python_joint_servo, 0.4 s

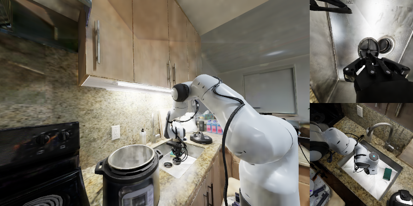R joints -19 42 -14 -113 24 154 37, 488 -338 81, -1 -1 -100, 100 4 -1, 3. Camera 33 418 582, 70 -72 2, -72 -70 -3
arm.servo_j([-0.326, 0.737, -0.247, -1.975, 0.417, 2.679, 0.650])
arm.gripper.move(0.003)

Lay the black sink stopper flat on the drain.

arm.servo_j([-0.385, 0.886, -0.150, -1.661, 0.257, 2.533, 0.308])
arm.gripper.move(0.000)
